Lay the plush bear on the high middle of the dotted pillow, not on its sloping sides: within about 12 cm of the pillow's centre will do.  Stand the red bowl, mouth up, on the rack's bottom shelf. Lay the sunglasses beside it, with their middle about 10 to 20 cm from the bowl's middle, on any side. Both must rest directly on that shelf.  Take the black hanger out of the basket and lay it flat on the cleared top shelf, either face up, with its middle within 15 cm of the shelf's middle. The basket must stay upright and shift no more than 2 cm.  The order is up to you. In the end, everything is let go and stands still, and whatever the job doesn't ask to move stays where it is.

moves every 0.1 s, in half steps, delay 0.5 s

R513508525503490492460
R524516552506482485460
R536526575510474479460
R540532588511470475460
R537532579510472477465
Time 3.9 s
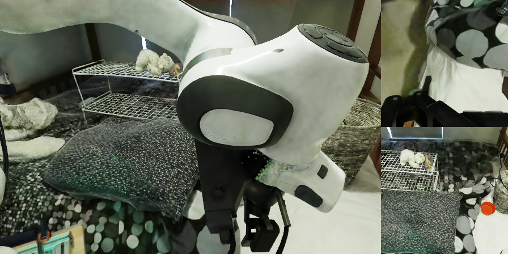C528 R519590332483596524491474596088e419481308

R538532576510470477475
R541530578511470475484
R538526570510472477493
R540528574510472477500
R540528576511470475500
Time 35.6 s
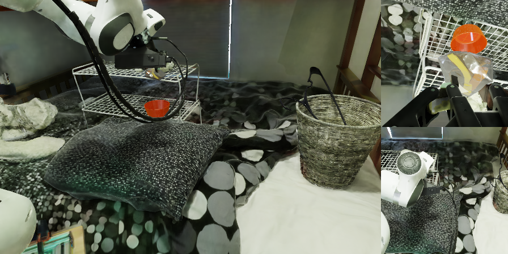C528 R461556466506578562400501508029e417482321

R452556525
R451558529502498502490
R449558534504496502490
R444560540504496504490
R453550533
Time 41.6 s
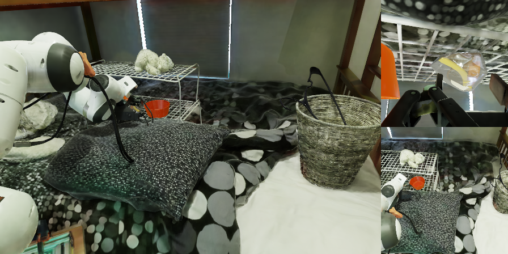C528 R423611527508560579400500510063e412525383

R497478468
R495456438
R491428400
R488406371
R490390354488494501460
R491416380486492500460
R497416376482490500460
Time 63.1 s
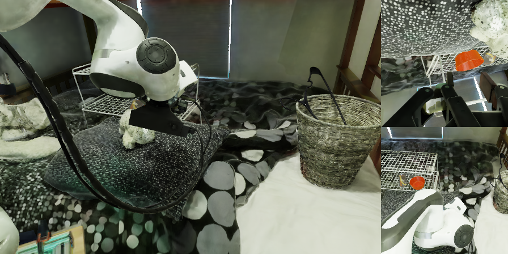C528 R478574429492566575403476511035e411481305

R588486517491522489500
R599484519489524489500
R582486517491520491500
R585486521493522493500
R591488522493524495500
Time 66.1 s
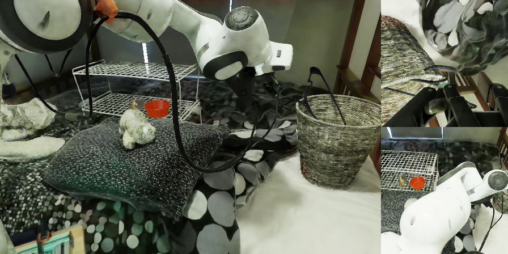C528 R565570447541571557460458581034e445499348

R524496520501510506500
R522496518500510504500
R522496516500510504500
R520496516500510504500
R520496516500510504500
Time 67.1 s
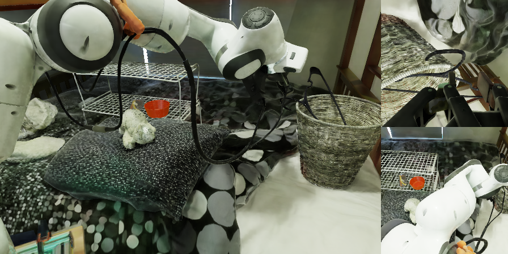C528 R577570452544571555476450583034e451508355

R499494506
R497496506
R498498504
hold
hold
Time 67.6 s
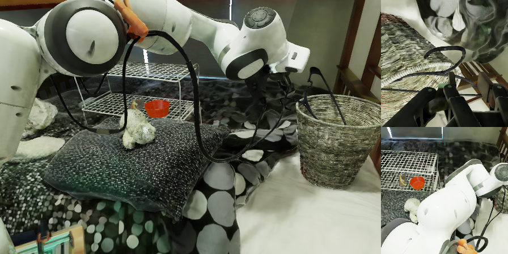C528 R578570453544571554478450584034e452510356

hold
hold
hold
hold
R510518515
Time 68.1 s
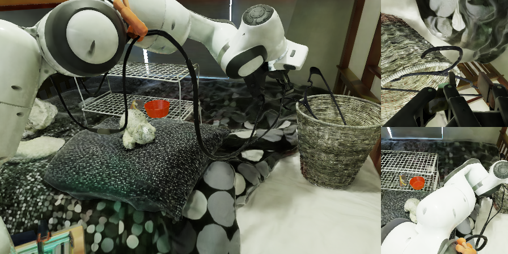C528 R578570454544572553479451584034e452510357

R521538530
R530552539498498500500
R537560544
R541556542
R543548540
R540540536
R538534536
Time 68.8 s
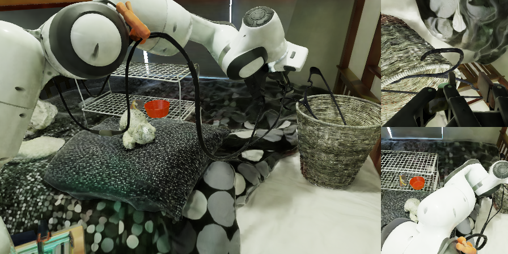C528 R578572455544573553479451585034e453513358

R529520527
R522508518
R515500508504500500466
R511494505504500500466
R508494501502500500469
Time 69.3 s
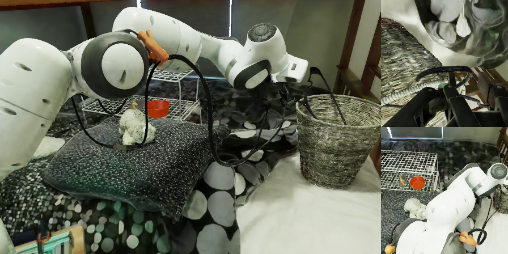C528 R583584462544574552478453586034e459525363

R504496502502500500478
R502500500502500502488
R500502502502498500493
R498502500500498500493
R498500500500498500493
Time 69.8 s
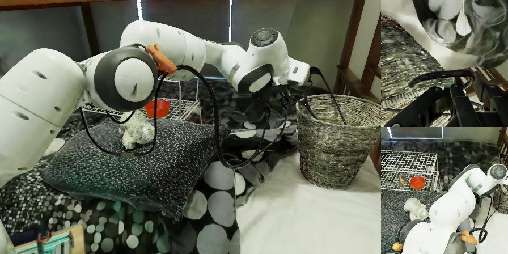C528 R586585464544573552478452585013e461530365

hold
hold
hold
hold
R492482505496500496493
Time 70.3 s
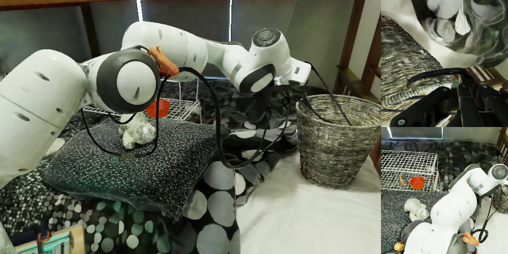C528 R586585464544573553479451585007e462531364

R487464511491500495493
R476444517485498494493
R466432520479500492493
R460428516472500487493
R455428515468500485493
R455434511466500484493
R455436509464500482493
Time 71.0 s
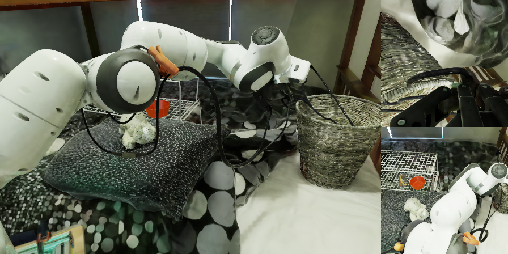C528 R586582466544573552475455586007e461530365

R458438507464498482493
R458438507464498482493
R472452503474502487493
R488468497487504491493
R500484496495506494493
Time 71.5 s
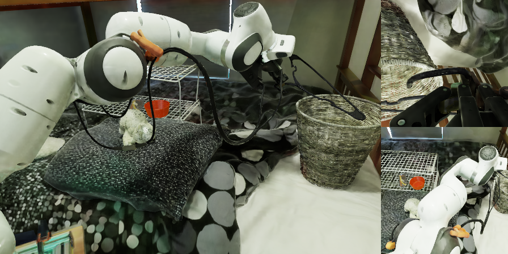C528 R578570471550577539468475591007e456528368

R505492491498506496493
R505494493498506498493
R502494496
R500494500
R498496504
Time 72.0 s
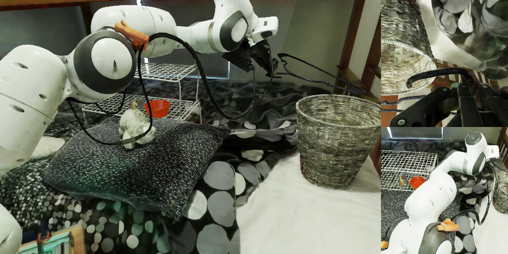C528 R572563472554579529464491593007e452527370

R498498504
hold
hold
hold
hold
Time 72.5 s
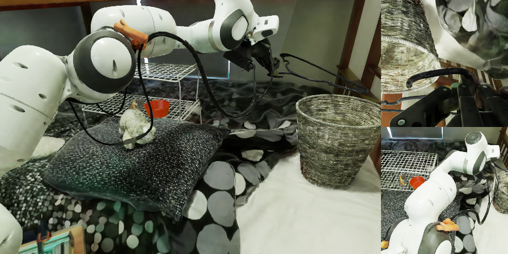C528 R573563471556579527466492594007e452527371

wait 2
R470494503500490498493
R441488508500482498493
R429486510500478498493
R408484506498472500493
R395482499498470500493
R387484496498466500493
R403492492498472502493
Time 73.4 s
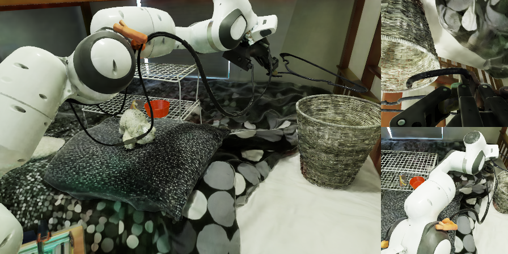C528 R572562472556578527465493594007e451527371

R395494493498470502493
R391494496498468500493
R383492499500464500493
R399494497500470500493
R395494497500470500493
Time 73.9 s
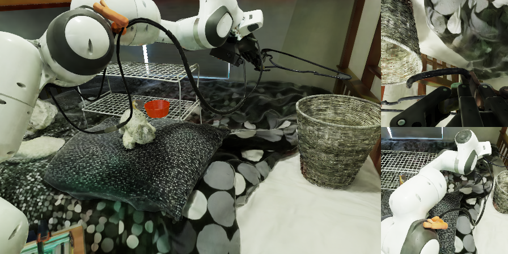C528 R558558476554577534452496587007e441515369

R391492498500468500493
R381490501500466500493
R399492497500470500493
R397490497500470498493
R395490499500470498493
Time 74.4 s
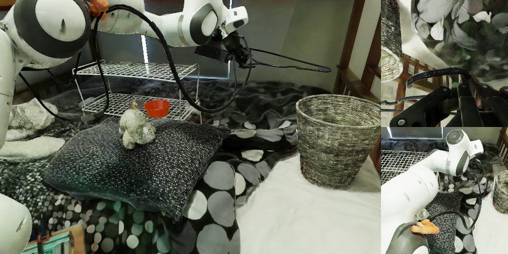C528 R544556478549577540439498579007e434506364

R386492502502468498493
R401494501502472498493
R400494501502472498493
R396494503500472498493
R388494506500470498493
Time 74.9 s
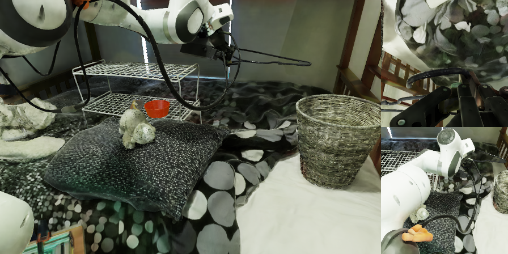C528 R529553481543578545428500569007e429499358

R404494504502476498493
R402496505502476498493
R400496507502474498493
R391498512502472498493
R408498508502476498493
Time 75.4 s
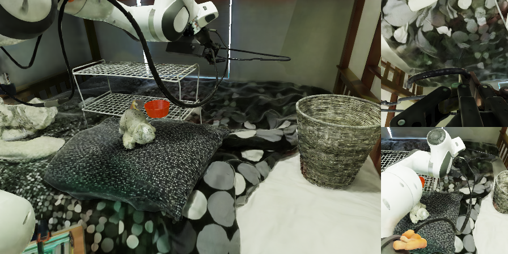C528 R515552484538578550420500560007e426495354

R406498508502478498493
R405498510502478498493
R395500513502476498493
R411500510502478498493
R409502510500478498493
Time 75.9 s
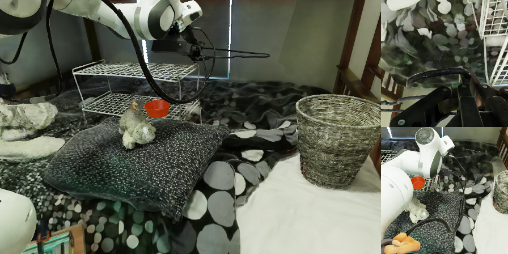C528 R498551488531579553413501549007e423493351

R407502512500478498493
R397504517500478498493
R413504511500480498493
R411504514500482498493
R411506516500482498493
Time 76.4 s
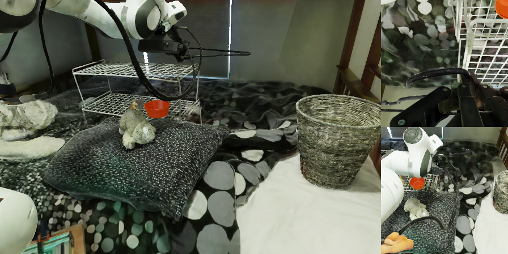C528 R486551493526579556409501541007e421492350

R402508521498480500493
R417508515500484500493
R416508519498482500493
R414510523498482498493
R405510530498480498493
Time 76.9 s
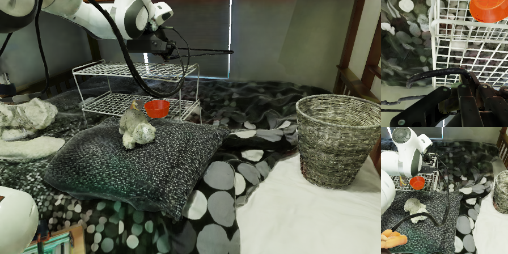C528 R470551498521579557405502531007e418492350

R420508527498484498493
R419508531498484498493
R417508533498484498493
R408508538498482498493
R423508530498484498493
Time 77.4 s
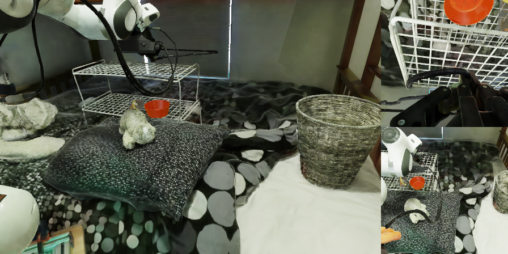C528 R456552503515580558403501523007e416492351

R425514532498484498493
R431520530498486498493
R437520527498486498493
R444526522500488498493
R452528517500490498493
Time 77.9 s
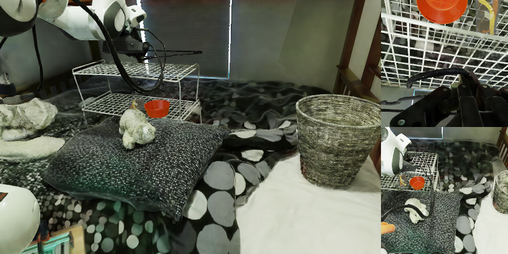C528 R441553508510580558401501516007e414494354

R465522512500492498493
R471520511502492500493
R475518511502494500493
R475518509504494500493
R477516509504494500493
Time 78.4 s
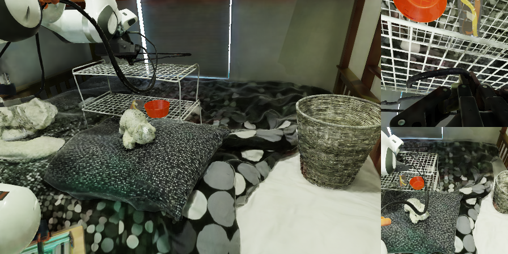C528 R433557512508581558401501511007e412496358

R477516509504494500493
R479516508504496500493
R479516508506496499493
R479516508506496499493
R479512508506496499493
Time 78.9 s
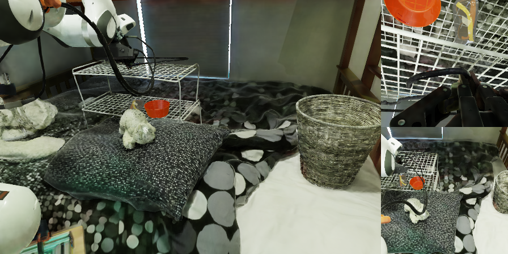C528 R430561513507582556400502510007e412498360

R480508504506496499493
R480502504506496499521
R482500502506496499521
R482500502506496499520
R482502500504496500511
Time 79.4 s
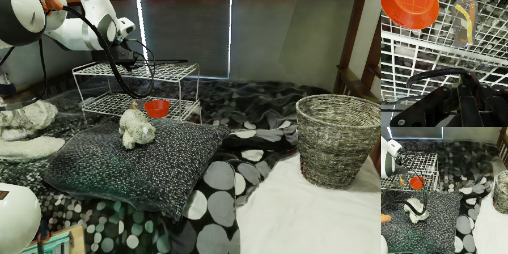C528 R429564514507582556400502509007e411498361

R484504498
R489506495
R495504494
R499500494
R501498494
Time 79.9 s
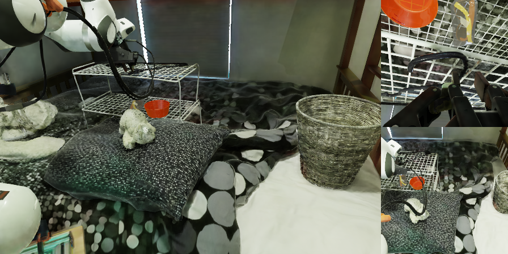C528 R428564515507581558400502509028e411499361

R502496496
R502496496
R502496496
R502498496
R502498496
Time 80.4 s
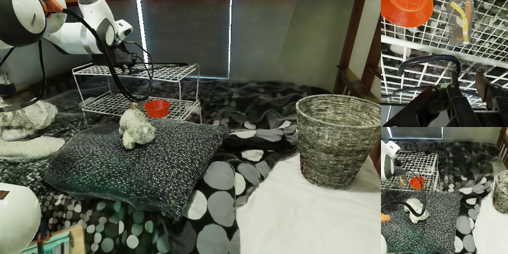C528 R427565515506581558400502508028e411499361

hold
hold
R500472478
R497442456
R494406430
R490384409
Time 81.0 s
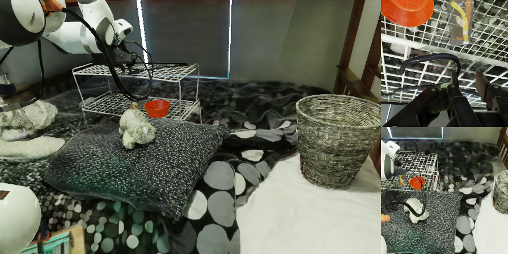C528 R427564515506581558400502507028e411498360

R488392407
R487408413
R491450439496504504500
R494484462496504502500
R496506482496504502500
